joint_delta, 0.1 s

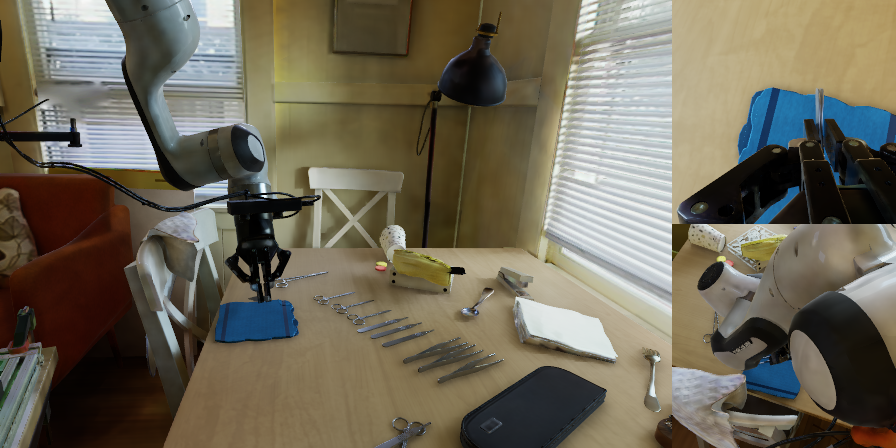R joints 21 24 6 -125 -36 128 -33, 467 151 72, -1 -47 -88, -100 3 0, 8. Camera 252 -579 432, 43 86 -27, 90 -44 3

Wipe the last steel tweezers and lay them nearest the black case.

R506511498506488497509492
